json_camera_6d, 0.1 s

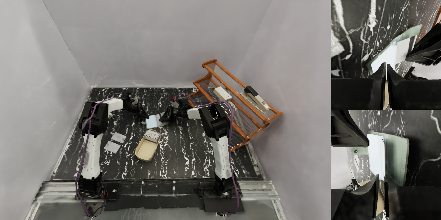R -24 65 947, -85 12 52, 52 43 74, 10. L -126 45 966, 75 25 61, 62 -59 -52, 0. Camera 812, 1 -62 -79
{"right": {"position": [-0.024, 0.065, 0.947], "rotation": [0.129, -0.896, 0.425, 0.517, 0.427, 0.742], "gripper": 0.010}, "left": {"position": [-0.126, 0.045, 0.966], "rotation": [-0.228, -0.767, 0.600, 0.621, -0.589, -0.517], "gripper": 0.000}}

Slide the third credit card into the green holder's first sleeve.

{"right": {"position": [-0.024, 0.063, 0.947], "rotation": [0.130, -0.897, 0.422, 0.519, 0.424, 0.742], "gripper": 0.010}, "left": {"position": [-0.126, 0.045, 0.965], "rotation": [-0.228, -0.767, 0.599, 0.620, -0.589, -0.518], "gripper": 0.000}}
